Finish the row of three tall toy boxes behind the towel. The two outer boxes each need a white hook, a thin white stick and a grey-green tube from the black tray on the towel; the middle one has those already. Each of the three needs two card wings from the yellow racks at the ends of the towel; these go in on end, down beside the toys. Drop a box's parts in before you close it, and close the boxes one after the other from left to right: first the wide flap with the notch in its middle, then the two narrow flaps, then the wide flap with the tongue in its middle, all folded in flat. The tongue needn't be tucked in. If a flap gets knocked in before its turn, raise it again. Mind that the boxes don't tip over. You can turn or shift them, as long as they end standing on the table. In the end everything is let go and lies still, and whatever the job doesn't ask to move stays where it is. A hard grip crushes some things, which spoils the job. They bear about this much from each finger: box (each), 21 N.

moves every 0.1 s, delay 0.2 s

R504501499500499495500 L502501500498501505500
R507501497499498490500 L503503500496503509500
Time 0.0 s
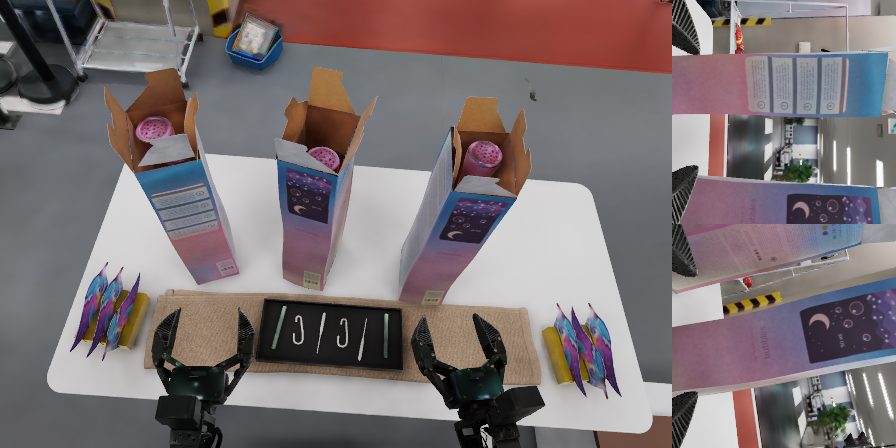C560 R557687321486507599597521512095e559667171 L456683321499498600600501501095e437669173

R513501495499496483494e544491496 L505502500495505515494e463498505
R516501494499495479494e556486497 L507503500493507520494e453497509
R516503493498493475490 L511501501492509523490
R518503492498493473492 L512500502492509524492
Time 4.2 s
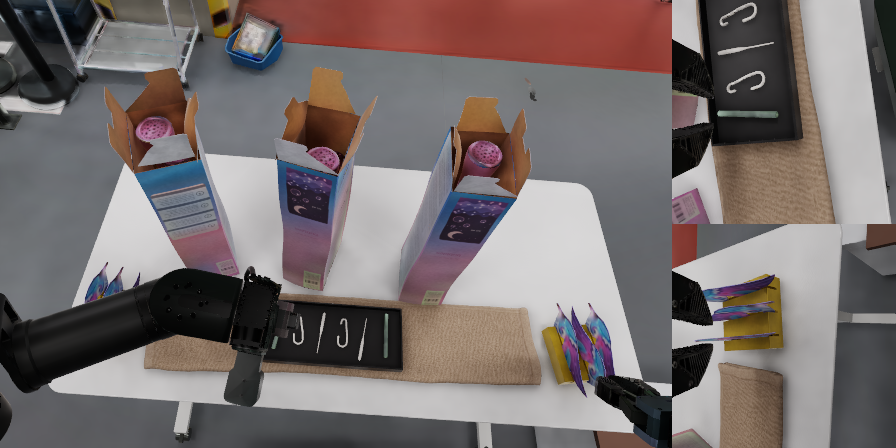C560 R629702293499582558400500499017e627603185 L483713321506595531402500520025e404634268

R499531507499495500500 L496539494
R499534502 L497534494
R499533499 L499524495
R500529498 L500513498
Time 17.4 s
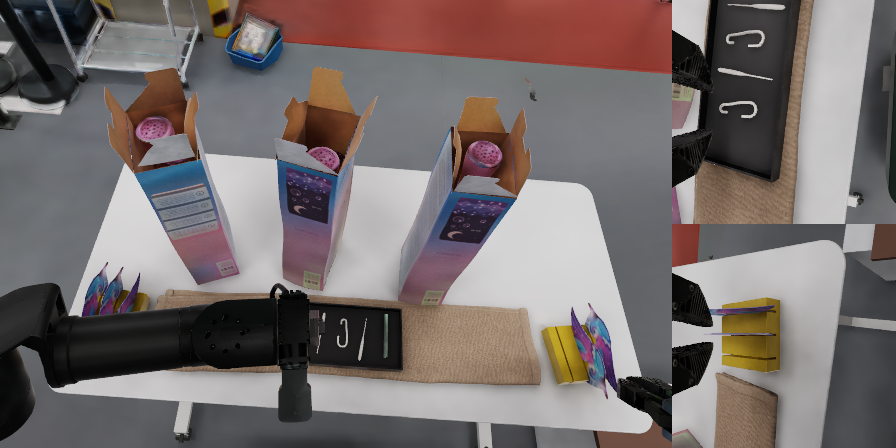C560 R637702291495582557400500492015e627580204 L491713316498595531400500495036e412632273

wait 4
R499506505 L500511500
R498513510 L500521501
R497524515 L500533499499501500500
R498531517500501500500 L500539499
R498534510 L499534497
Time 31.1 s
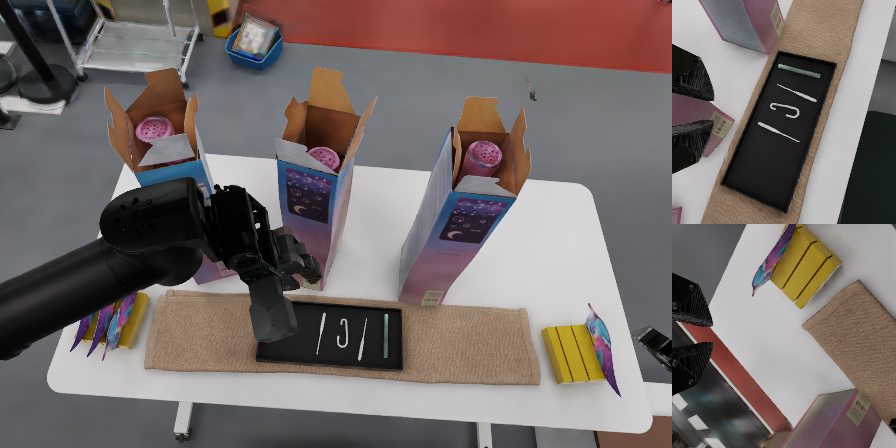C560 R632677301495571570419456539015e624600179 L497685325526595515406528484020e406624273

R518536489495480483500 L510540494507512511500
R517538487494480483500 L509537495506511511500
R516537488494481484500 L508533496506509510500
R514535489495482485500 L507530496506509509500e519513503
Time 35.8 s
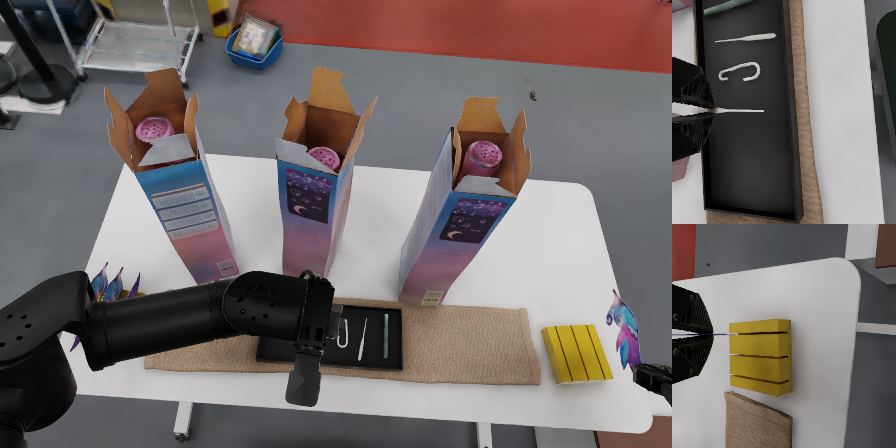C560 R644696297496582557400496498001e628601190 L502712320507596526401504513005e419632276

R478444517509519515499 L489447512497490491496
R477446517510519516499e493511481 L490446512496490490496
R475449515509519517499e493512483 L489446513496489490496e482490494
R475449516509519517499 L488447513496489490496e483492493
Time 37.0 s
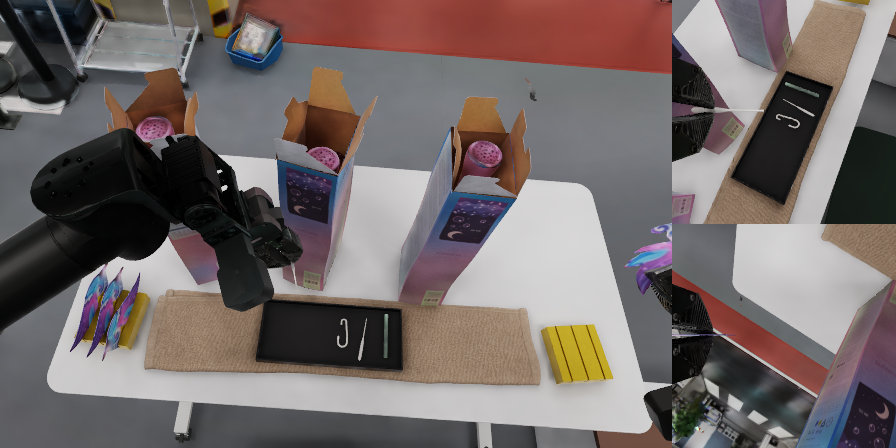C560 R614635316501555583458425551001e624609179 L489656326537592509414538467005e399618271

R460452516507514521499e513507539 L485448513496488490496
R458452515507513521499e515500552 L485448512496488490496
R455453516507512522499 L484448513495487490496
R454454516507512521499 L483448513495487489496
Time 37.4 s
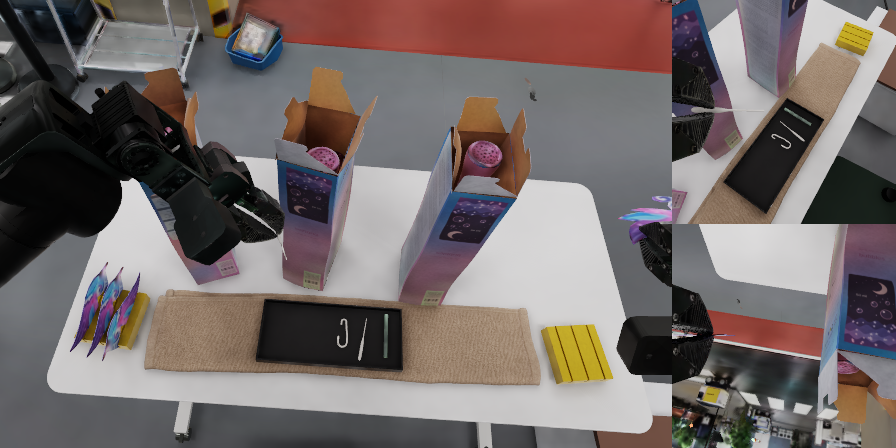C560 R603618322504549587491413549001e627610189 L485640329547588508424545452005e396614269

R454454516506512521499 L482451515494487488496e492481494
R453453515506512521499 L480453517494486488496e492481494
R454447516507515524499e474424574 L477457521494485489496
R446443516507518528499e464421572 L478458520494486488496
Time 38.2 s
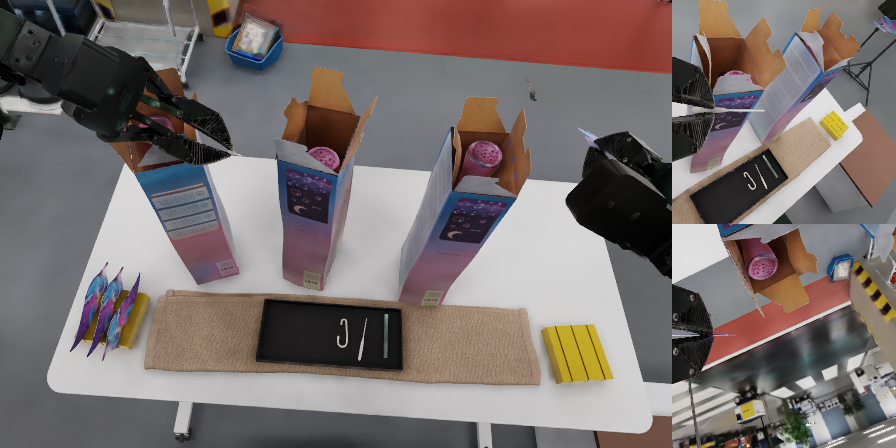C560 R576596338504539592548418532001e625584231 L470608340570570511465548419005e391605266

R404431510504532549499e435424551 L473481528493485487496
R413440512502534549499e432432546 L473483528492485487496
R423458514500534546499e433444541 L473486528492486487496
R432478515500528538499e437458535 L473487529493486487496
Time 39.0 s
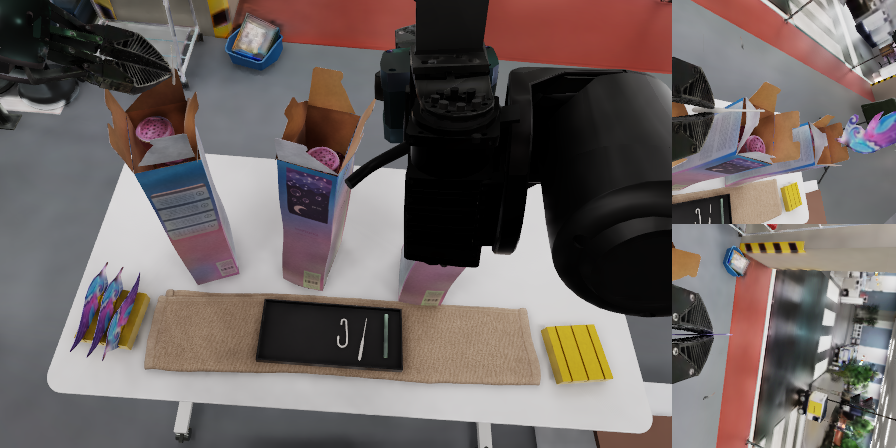C560 R520571349515531594599492487001e591555257 L452598361583549527513531406005e392604267

R457511506503506516499e456490510 L484490517496492492496
R472507504503505509499 L486491514497493493496
R488504503502503504499 L492492508499496496496
R496504501e495497499 L496493503
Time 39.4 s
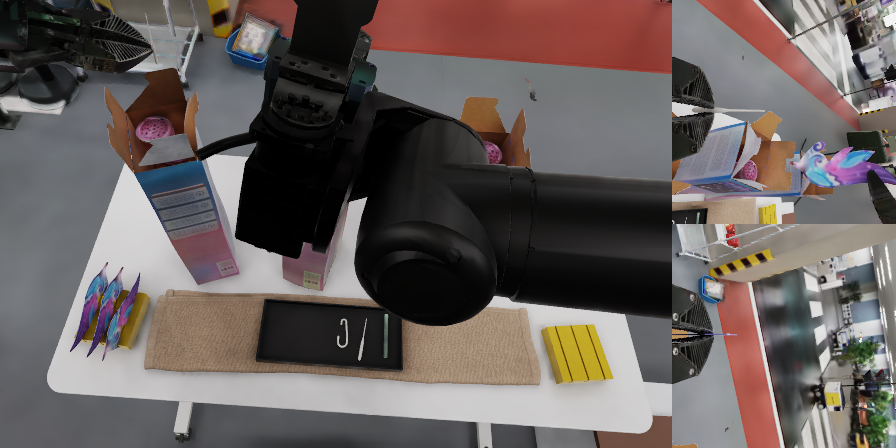C560 R503574352517529594596518477001e575553264 L446597368584542533526523406005e394603268

R501502501e500496497 L498494501
L498494501
L498495501
L499496501
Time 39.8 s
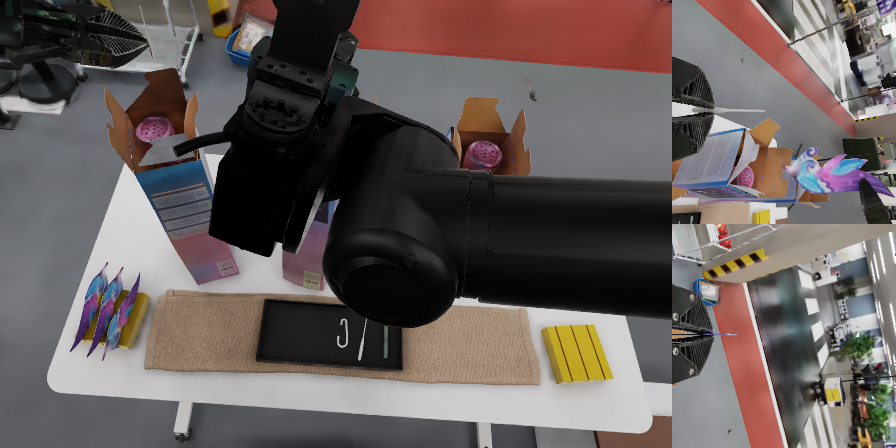C560 R502575352518529594595518476001e572552265 L445596369584541534527522406005e394603268

L499498500
hold
hold
hold
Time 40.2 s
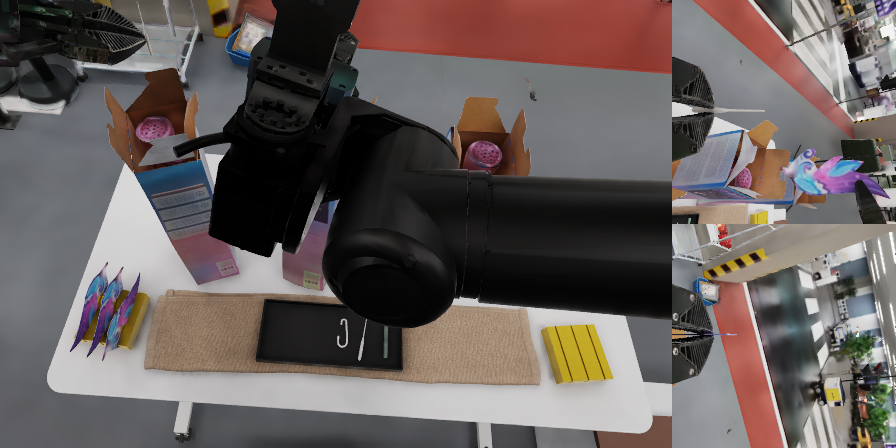C560 R502576352518529594595518476001e572553265 L445595369584541535528522407005e394603268

hold
R501510504497499502499 L500505501499500499496
R501520508494498504499 L500511502499500498496
R503538514489497507499 L500516503498500497496
R503548519486497509499e509510506 L499518504498501497496
R503550518487498507499e504508505 L499519504498501497496
R503543516491499504499 L501521504498500496496
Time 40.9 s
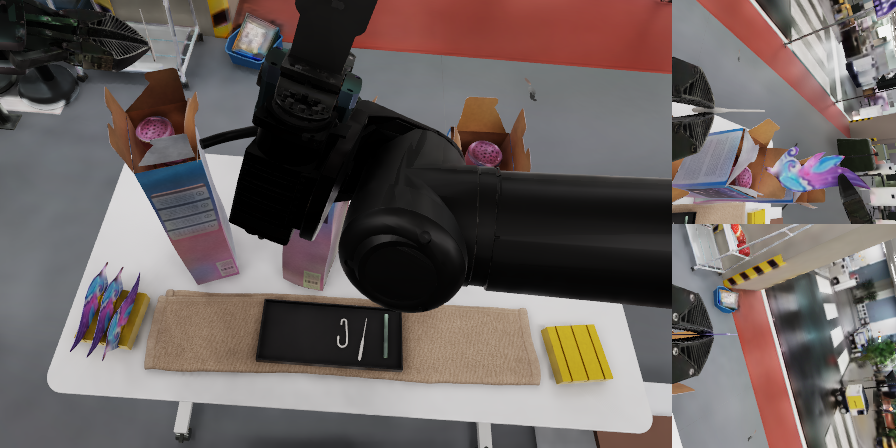C560 R501586356511540591595522479001e574556267 L445599370586539534528520406005e394605268

R499541512493499503499 L500521504498500497496
R499541511493500502499 L500520503498501497496
R497534508495499501499 L500517503498501497496
R496530507495499501499 L500516503498500497496
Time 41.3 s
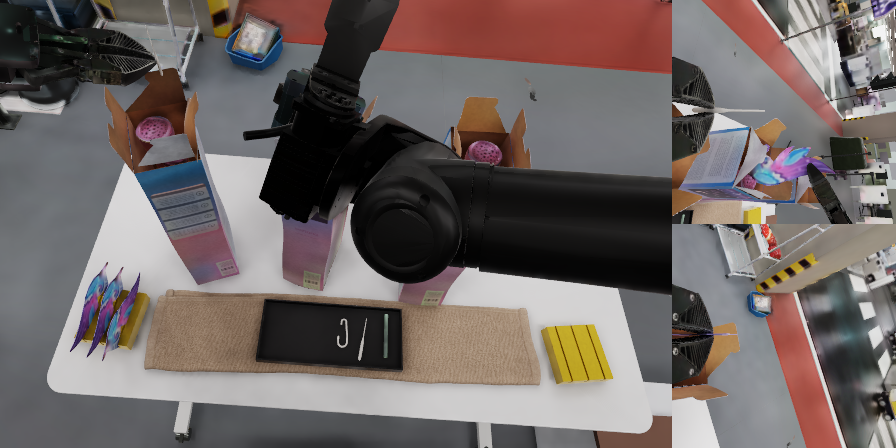C560 R501605363506552585594526478001e575561271 L445606371588536532528517405005e395609269

R499518504497500501515 L500510502499500498514
R501507502499501500515 L500506501499500499514
R500501500500500500513 L500502501500500500511
R500501500500500500505 L500502500500500500505
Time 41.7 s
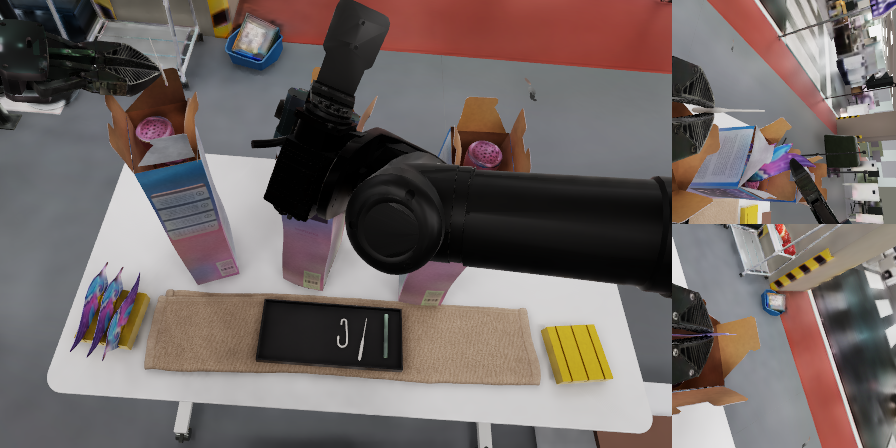C560 R500613364504556583594526478010e574565273 L445610372589534531528514405012e395611269

hold
hold
hold
hold
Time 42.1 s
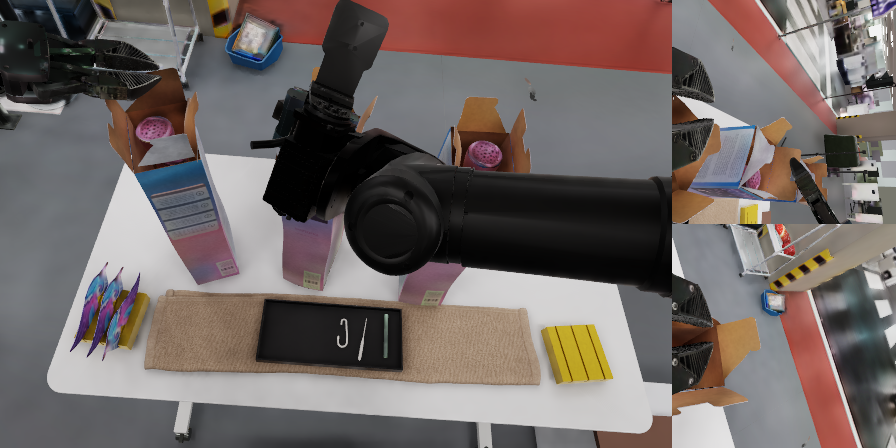C560 R500613364504555583594526478014e574565273 L445611372589534531528514405017e396611269

hold
hold
hold
R500489497 L500492498
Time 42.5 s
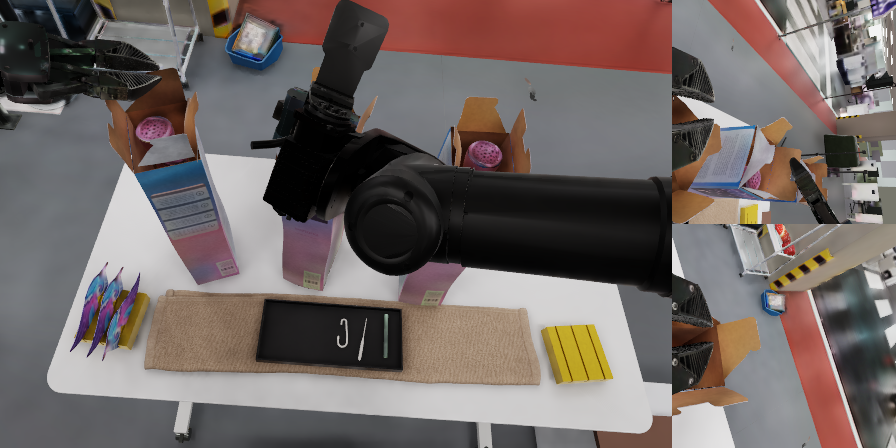C560 R500613364504556583594526478014e575564273 L445611372589534531528514405017e395610269

R500478494 L501484496
R503472481499494493505 L493481490502502503500
R507475469498489485505 L484484486504504505500
R511483464498486480507 L472491484506505507500
R511492463497484478505 L465497482506506509500
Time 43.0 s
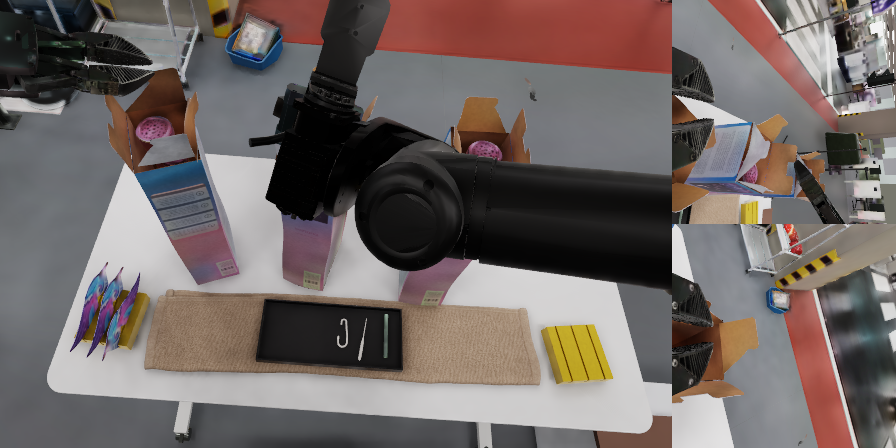C560 R502606357505558581598515484017e577560269 L442606368589536529524517405017e394608268

R513502464497483478500 L457504481507507510500
R514507465497483478500 L455507481509508511500
R514515468497483478500 L458516481509508512500
R514518471497483478500 L464520480509508513500
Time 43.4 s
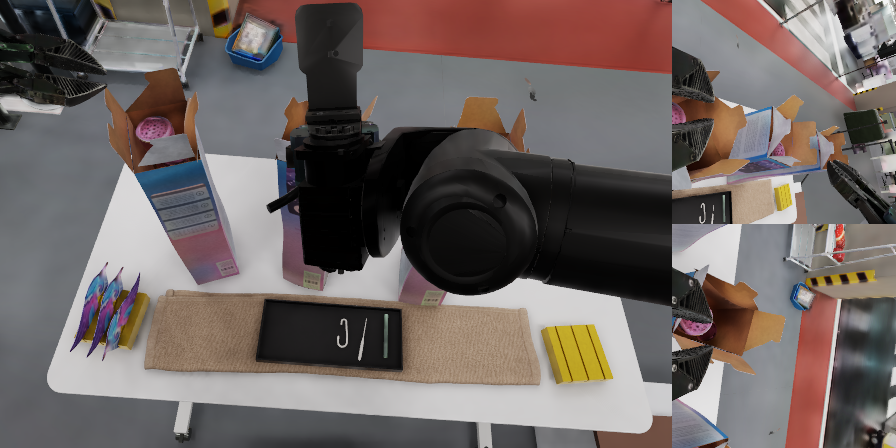C560 R507607342504561579598483508022e582553261 L427607360586546523509531405017e392605266

R515524474497483478500 L471524480510509513500
R514527476497482478500 L475528480510510514500
R514531479496482479500 L479531480509510514500
R513532481496482479500 L482532480509510514500
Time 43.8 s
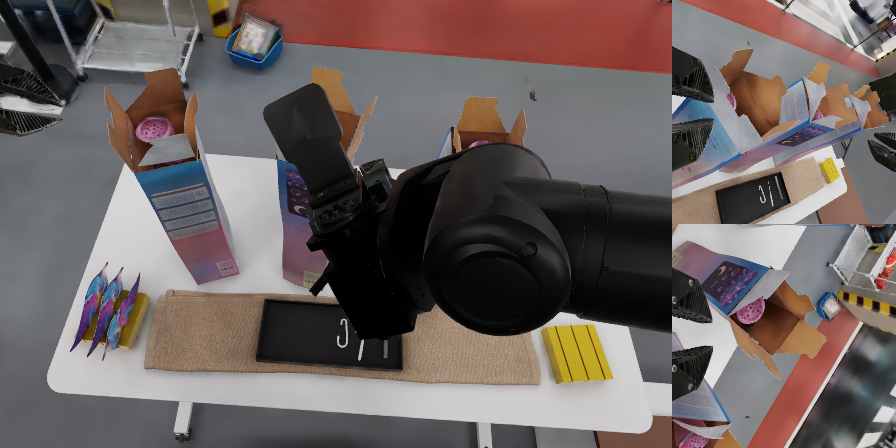C560 R511615332504563577585458530022e585551258 L416614353580557520492544411017e389606264

R513534484496482479500 L486536479509510515500
R512536485496481479500 L492536480509511515500
R512539487495481479500 L495537480509511514500
R511540488495481479500e489502508 L497537480510511514500e485505477
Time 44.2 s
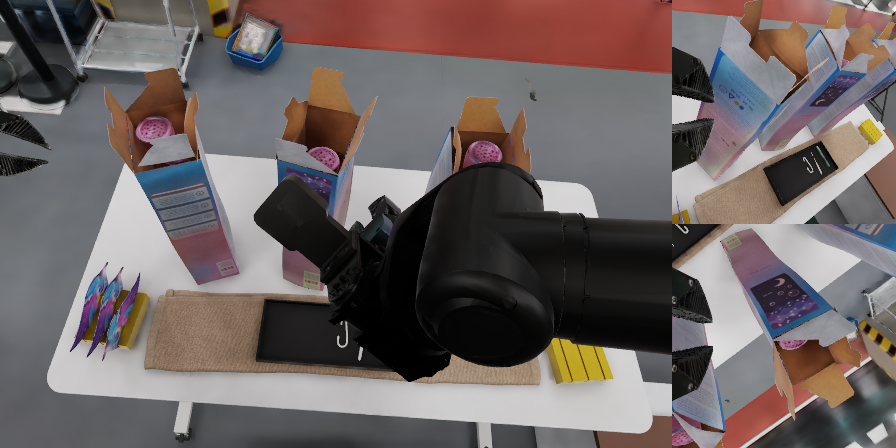C560 R517630325503567574554436555022e584551259 L409628344569570519467554423017e384609258

R511540489494481480500e488504510 L498538479510511515500e484502475
R512539489494480480500 L497539479508511516500
R511540491494480480500 L499538480509511515500
R510541490494480481500 L500538480509511514500
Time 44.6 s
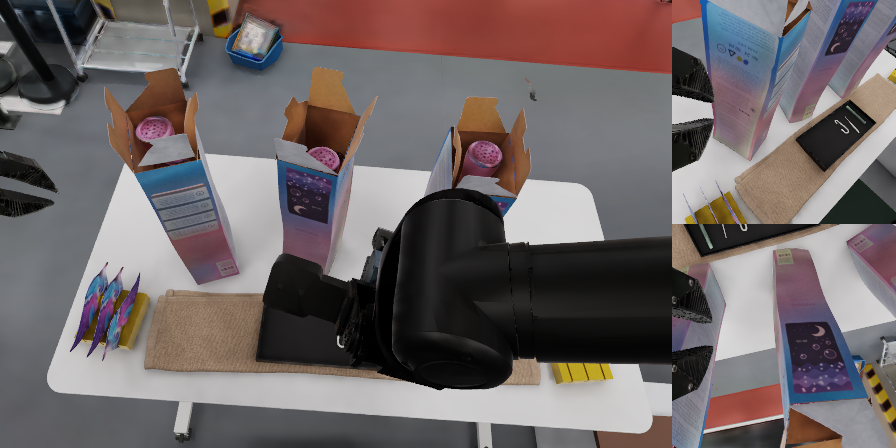C560 R522645322503571570517430570022e581554263 L407642337556580522445556438017e378611249

R508541491493479482500 L500537478509512514500
R509541492492478482500 L501536479510512514500
R508541492492478483500 L500536479510512514500
R509541491492479483500e493504505 L500536479509512514500
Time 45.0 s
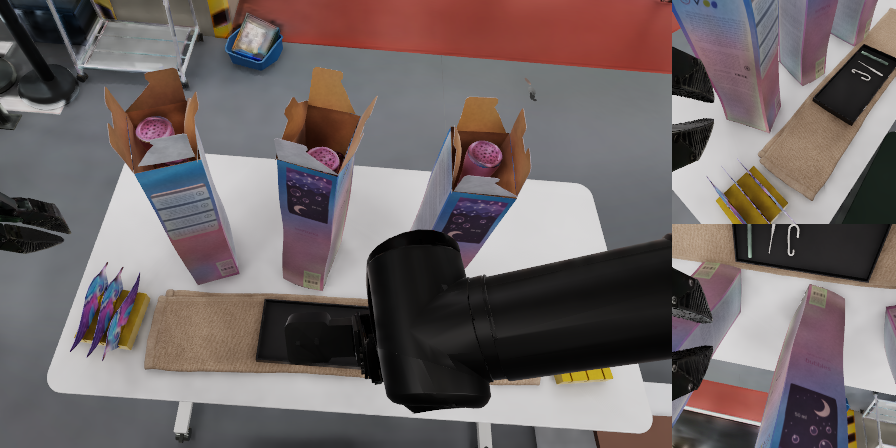C560 R526661320502576565476438574022e579560269 L406657330543586527426551456017e373611239

R512542492492479483500e489495500 L501535479509511514500
R515540495493478483500 L502535479510511514500
R517541495492478484500 L502536478510512515500
R518541496491478484500 L503536477509512515500
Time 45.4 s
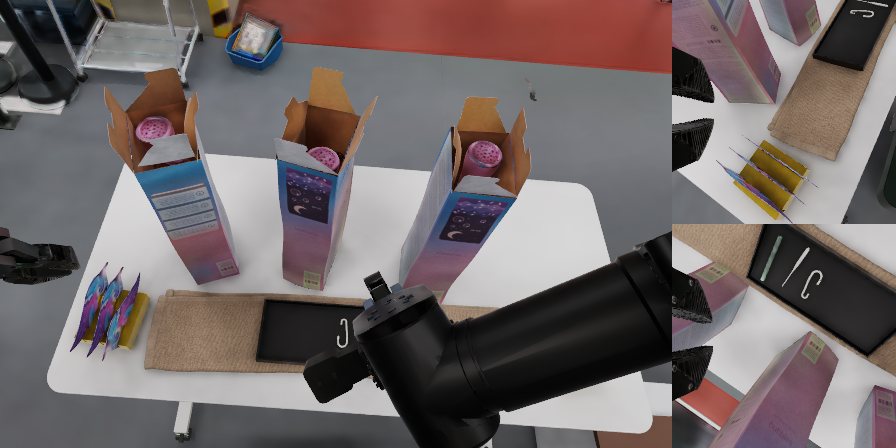C560 R527674319500582558445452568022e576562271 L405670324532588534413542474017e370609229

R519539498492478485500 L503536477508511514500
R518538501492478486500e488505506 L503537477508511513500
R518538501492478486500e493511509 L504536478508511512500
R516539501491478487500 L505533478507510511500
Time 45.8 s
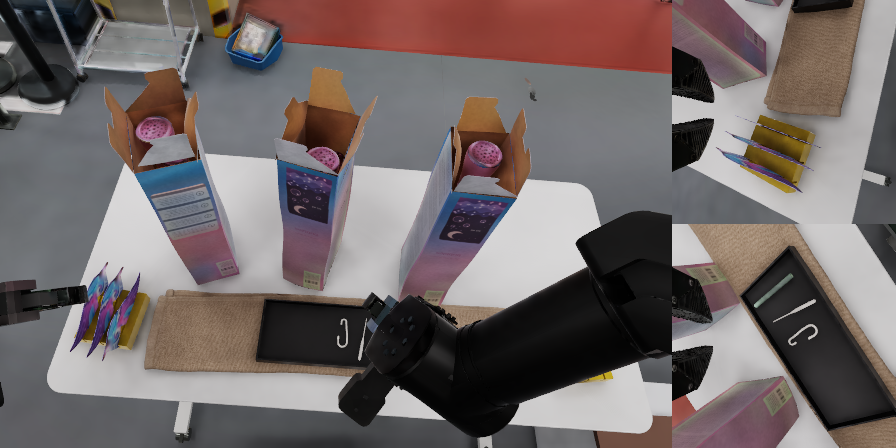C560 R531692317498589546414475544022e569561272 L403685317518587546403522495017e368602216

R514538501491479488500 L505530480506508510500
R513534504493480489500e495521512 L504527482505508509500
R511526503495484491500e507521511 L504524484505507507500
R508520501496490494500 L503522486505506507500
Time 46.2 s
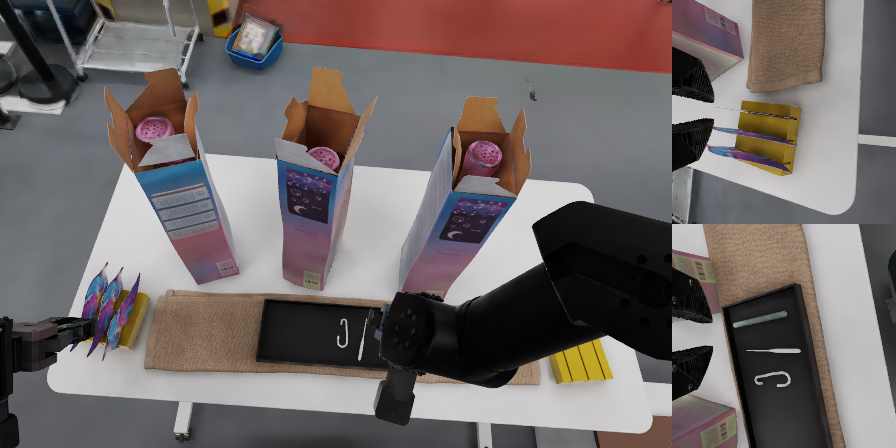C560 R535707317500594534401495515022e565566276 L403696311510584554401506510017e368598210

R503510501498495498500 L504514489502503504500
R501503501e504504502 L504507493
Re505503501
hold
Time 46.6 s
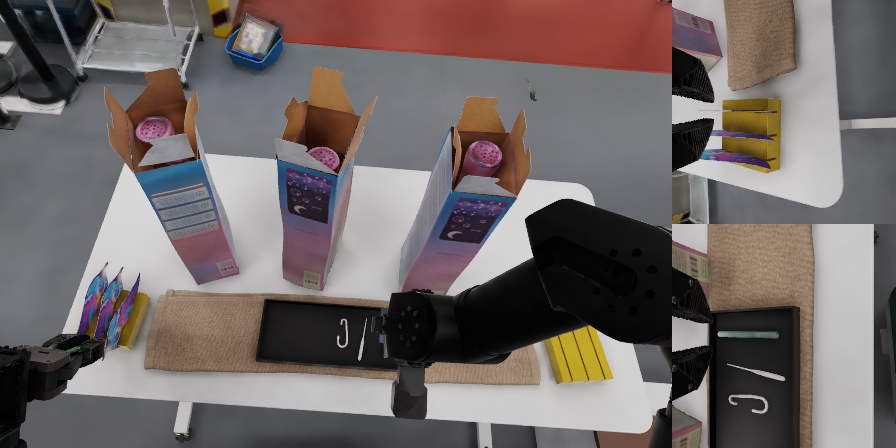C560 R538712317502595531400500506022e566570278 L404702307508582557401500515017e368598209

R498500500
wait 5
R499510499500501499500 L500506505
R498520498 L500513509
R497532496499501500500e511536512 L497525513500501500500
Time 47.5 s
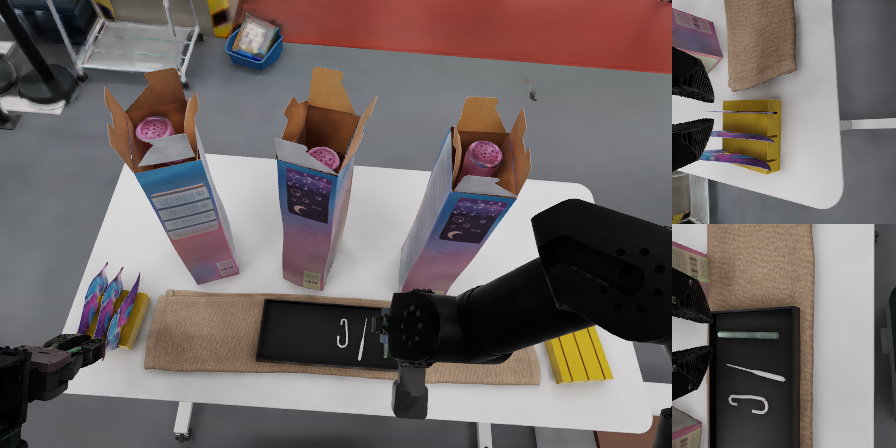C560 R537712317502595531400500507022e567572279 L404702307508582557401500515017e368599210

R497539495e517545512 L495532514
R499534495499503501500 L496535507
R499525495 L497533502
R500513499 L497529499
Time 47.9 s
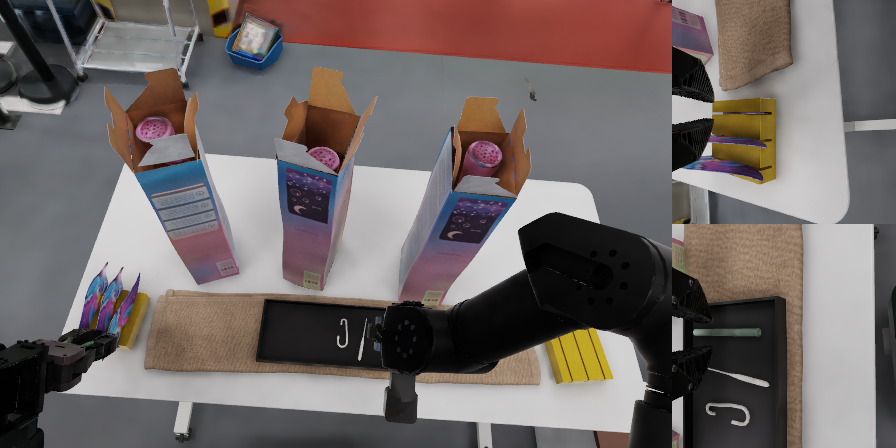C560 R536726316502595531400500508022e570584283 L405713313509581557401500516017e368606215

R500507499e514514500 L497525499
R500502501500500500478e518511498 L496514500499499500483
R501501499499501501478 L496505499499499500483
R499500500500500500484 L496500501500500500488
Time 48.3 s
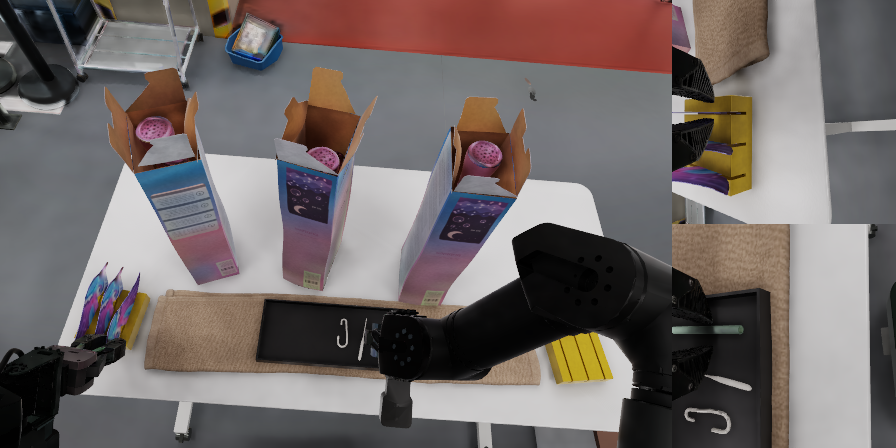C560 R536729316503595531400500508019e571590284 L405721312509582557401500516014e368611218

R500500500500500500494 L497500501
R500500500500500500494 L496500501
R500500500500500500494 L496500501
L497500501
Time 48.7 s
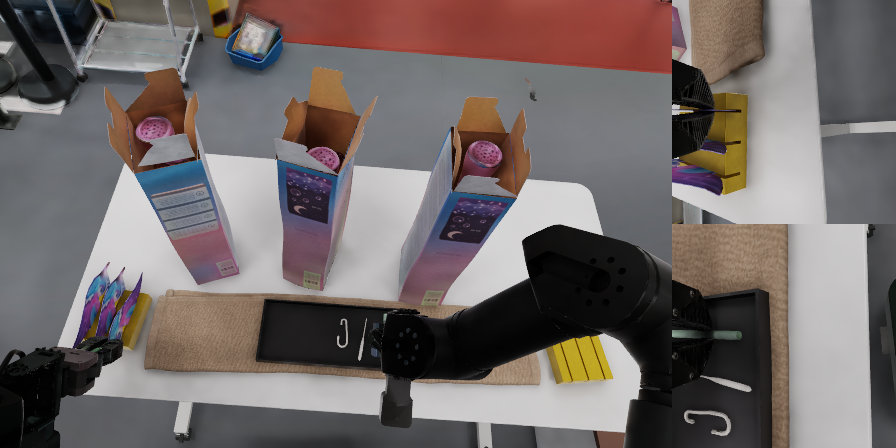C560 R536729316503595531400500509007e574591283 L405722312510582557401500516001e368612218

L498500501
hold
hold
hold
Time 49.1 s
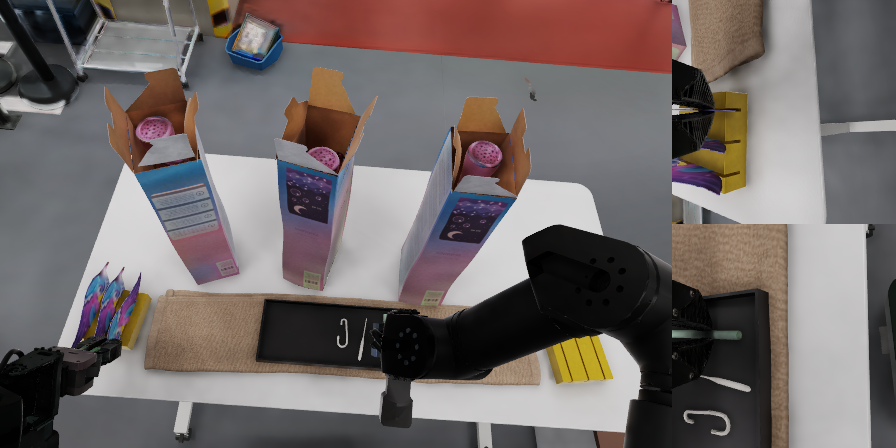C560 R536729316503595531400500509007e574591283 L404722312510582557401500516001e368611218

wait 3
R500495500 L500492500
R500490500 L500485500
R500481500 L502477501
R500475500e516484493 L505474501
R500466501500501501494e521479489 L505461501
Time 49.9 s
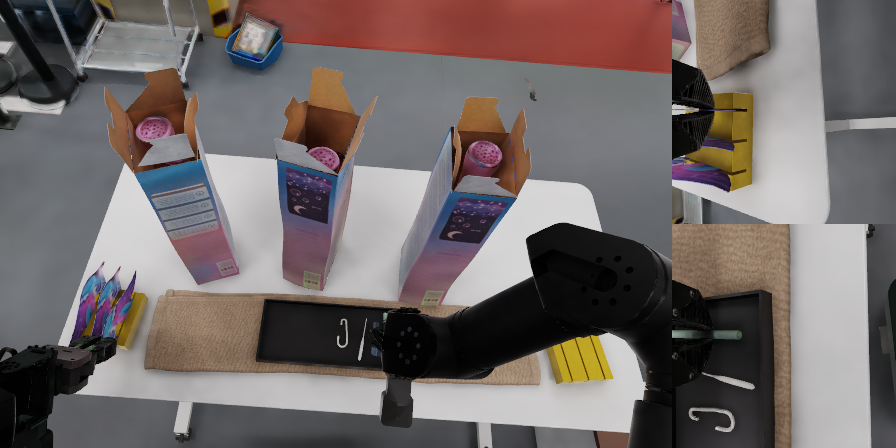C560 R536726316503595531400500509007e576588282 L403718312509582556401500515001e368608216

R501461502499502503494 L505449501
R502453503498503504494 L506438504505498497499
R504447504498505505494 L508434505508496493499
R504444506497507508494 L510441504513493488499
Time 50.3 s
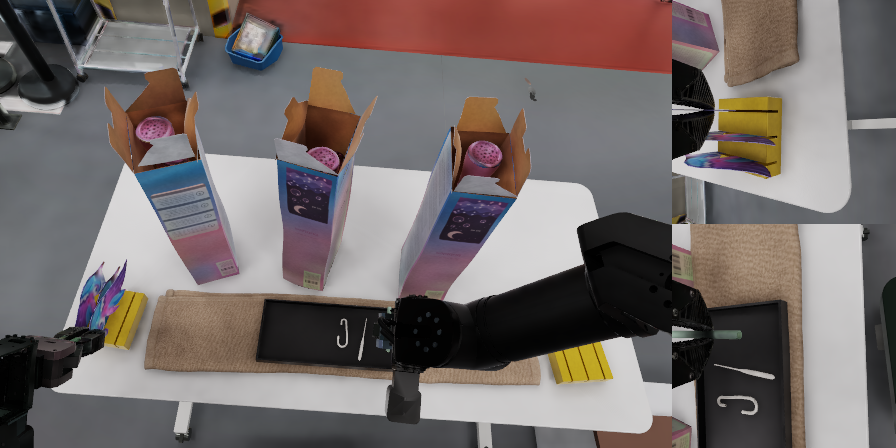C560 R537711315501596528401498511007e584579276 L403700312509581558401502513001e368600210

R505444505496508510494 L512447506517490484499
R507444507496509511494 L514459500516489482499e509475475
R508444507496509510494 L515461500516489481499e508481481
R508444507496509510494 L515464498515490481499
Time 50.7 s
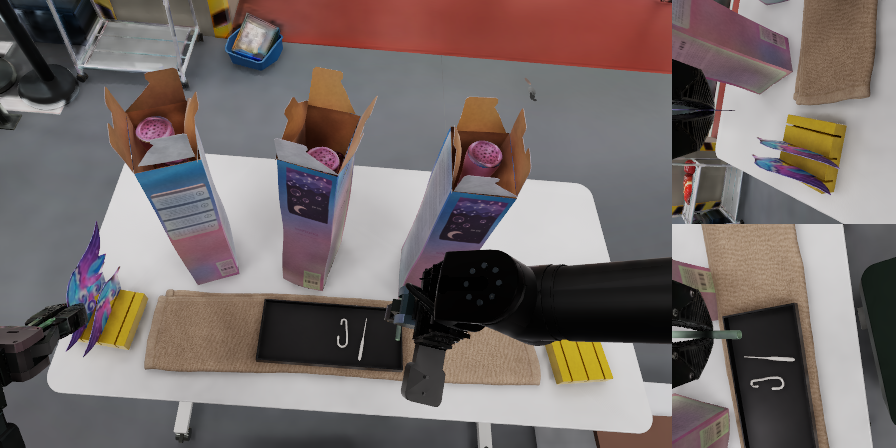C560 R539690315491597521404486522007e595568265 L406676316515563576402521502001e370590199

R508444507496509510494e530496468 L516463499514489480499
R509445507496510510494e528500470 L517458501513489478499
R507444507496510511494 L520455503513490477499
R507444506496509511494 L520452505511491476499
